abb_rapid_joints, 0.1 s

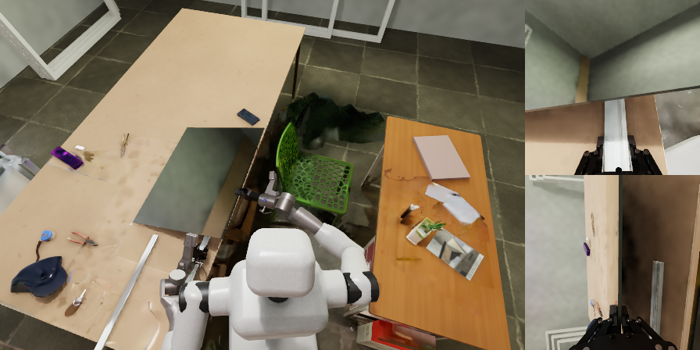R joints 35 18 -53 -87 122 13 -25, 498 134 145, 47 82 -33, -11 -31 -94, 5. L joints 52 16 -23 -128 -7 26 -30, 288 307 21, 73 -25 -64, -32 -95 0, 30. Camera -151 45 1288, 54 -3 -84, -6 -100 -1
T_ROB_R: MoveAbsJ [34.8,18.3,-52.9,-87.5,122.5,12.6,-25.3], vmax, fine, tool0;
T_ROB_R: g_MoveTo 5.2;
T_ROB_L: MoveAbsJ [51.8,15.5,-23.1,-127.8,-7.4,26.2,-30.2], vmax, fine, tool0;
T_ROB_L: g_MoveTo 30.2;

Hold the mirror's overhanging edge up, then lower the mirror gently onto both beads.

T_ROB_R: g_MoveTo 0.0;
T_ROB_L: MoveAbsJ [50.6,16.0,-22.5,-127.4,-7.2,27.2,-30.0], vmax, fine, tool0;
T_ROB_L: g_MoveTo 0.0;
